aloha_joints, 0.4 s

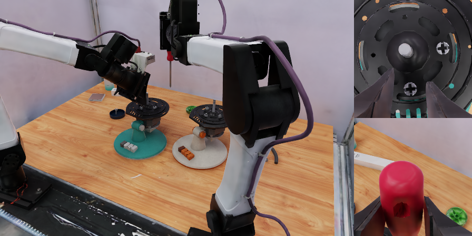R joints 39 84 74 9 9 0, 395 -21 368, 87 50 -2, 50 -87 -1, 28. L joints -40 88 65 -18 -14 -12, 343 65 166, 71 -28 -65, -36 -93 0, 26. Camera -369 -308 585, 81 28 -52, 33 -94 1
[-0.695, 1.531, 1.127, -0.315, -0.246, -0.207, 0.30, 0.676, 1.462, 1.288, 0.156, 0.158, 0.007, 0.33]

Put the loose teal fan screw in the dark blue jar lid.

[-0.686, 1.552, 1.114, -0.305, -0.230, -0.199, 0.31, 0.676, 1.462, 1.288, 0.156, 0.158, 0.007, 0.00]
